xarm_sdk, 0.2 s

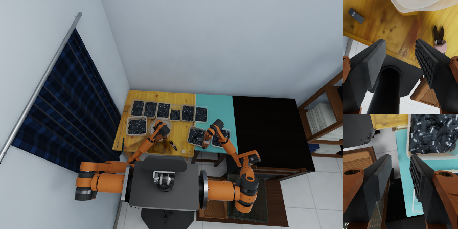R 370 -249 165, 9 -2 -100, 98 -18 9, 24. L 388 80 108, -4 -1 -100, 41 -91 -1, 38. Camera -105 -35 1535, 46 3 -89, 6 -100 0
right.set_servo_cartesian([369.9, -248.9, 164.5, 174.6, 0.2, 79.4])
right.set_gripper_position(286)
left.set_servo_cartesian([388.0, 80.3, 107.8, -179.5, 2.0, 24.0])
left.set_gripper_position(440)

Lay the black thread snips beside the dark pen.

right.set_servo_cartesian([370.1, -248.9, 164.8, 174.5, 0.2, 79.4])
right.set_gripper_position(309)
left.set_servo_cartesian([396.0, 15.1, 97.9, -179.3, 1.0, 33.4])
left.set_gripper_position(556)
